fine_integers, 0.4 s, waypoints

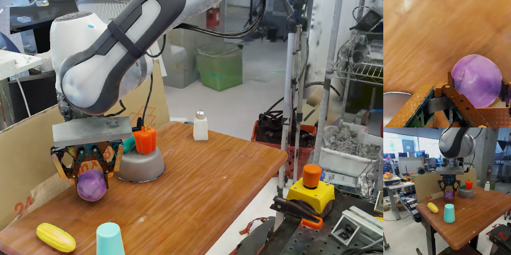R 671 109 37, 0 0 -100, 62 79 0, 53. Camera 50 649 559, 51 -74 -44, -82 -57 0
67051,10884,3666,10273,29648,-12,5278

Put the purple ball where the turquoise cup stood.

66955,10916,3619,10308,29638,-69,1208
